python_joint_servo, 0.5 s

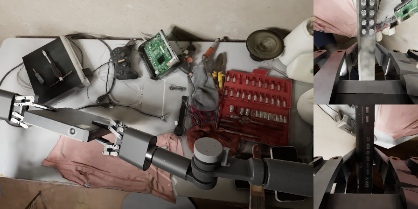R joints -29 76 -2 -98 8 18 -149, 413 144 163, 30 92 -26, -90 19 -38, 34. L joints -113 -76 76 -83 -89 115 -80, 446 299 161, -10 -97 -24, 90 -19 38, 34. Camera 301 -100 734, 34 12 -93, 10 -99 -9
right.servo_j([-0.511, 1.326, -0.039, -1.714, 0.145, 0.309, -2.596])
right.gripper.move(0.034)
left.servo_j([-1.968, -1.334, 1.323, -1.442, -1.561, 2.005, -1.400])
left.gripper.move(0.034)

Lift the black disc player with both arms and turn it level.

right.servo_j([-0.539, 1.368, -0.089, -1.748, -0.295, 0.451, -2.628])
right.gripper.move(0.020)
left.servo_j([-1.960, -1.378, 1.230, -1.432, -1.548, 1.984, -0.960])
left.gripper.move(0.020)
